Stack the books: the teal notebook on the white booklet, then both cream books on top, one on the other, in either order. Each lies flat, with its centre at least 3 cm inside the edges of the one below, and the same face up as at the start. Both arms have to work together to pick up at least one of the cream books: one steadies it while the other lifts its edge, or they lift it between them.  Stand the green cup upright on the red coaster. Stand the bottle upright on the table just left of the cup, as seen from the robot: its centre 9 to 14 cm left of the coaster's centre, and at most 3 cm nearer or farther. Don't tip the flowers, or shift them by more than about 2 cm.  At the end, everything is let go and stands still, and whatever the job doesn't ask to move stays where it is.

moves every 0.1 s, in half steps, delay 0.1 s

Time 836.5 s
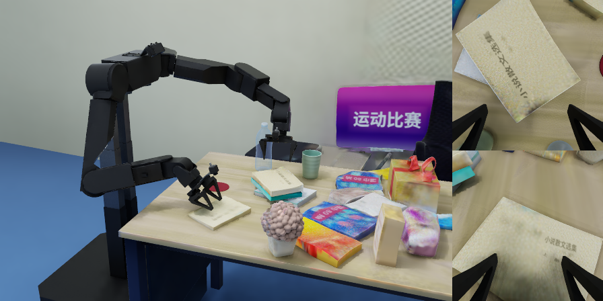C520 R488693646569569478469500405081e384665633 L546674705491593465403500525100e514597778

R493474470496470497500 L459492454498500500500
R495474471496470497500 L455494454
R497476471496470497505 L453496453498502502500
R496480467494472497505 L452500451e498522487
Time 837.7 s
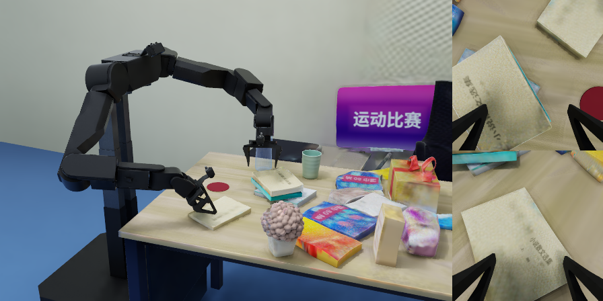C520 R485691637568570522529501404086e379641608 L530674687496593464401502516100e513603774

R496494465493478503500 L439510445497504504500
R498492467494476501500 L441510445
R496492467496478501500 L441512445497504504500
R494492462495480503500 L443514445e490532464
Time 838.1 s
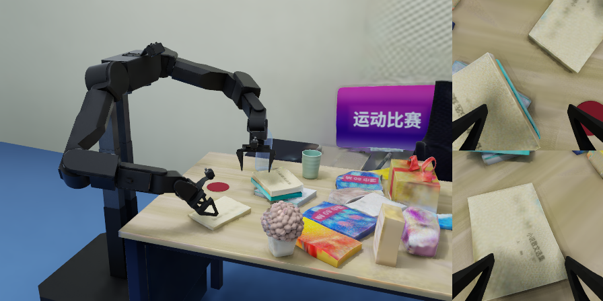C520 R484691632562571534548501412090e382635604 L523676679496593464401501514100e512607769

R494490462493478503500 L442514447e488534463
R496490463494478501500 L442516447497504504500
R497490461494478501500 L446514448
R493492460491478505500 L448514448498504502500
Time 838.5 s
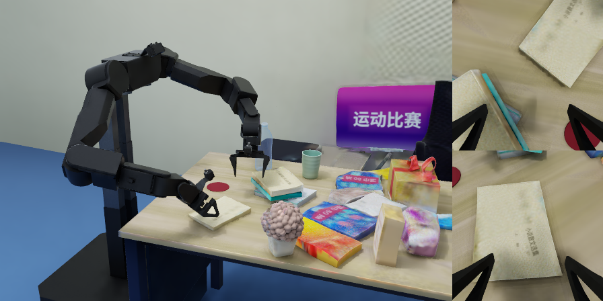C520 R483690629554572544562502422090e386631601 L517679672495593464401500514100e511611764

R493490458491478505505 L448518450
R495488459491478503505 L447522452500502502500
R495488459491480503505 L451524455
R494490464491482503500 L457524458
